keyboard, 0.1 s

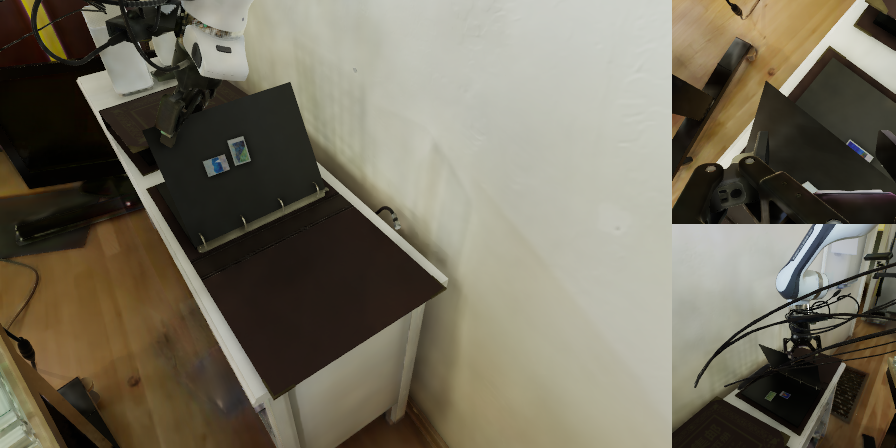R -272 385 634, -47 88 6, 26 7 96, 80. Camera 570, -2 69 72, 100 3 0

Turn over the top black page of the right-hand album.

> x1
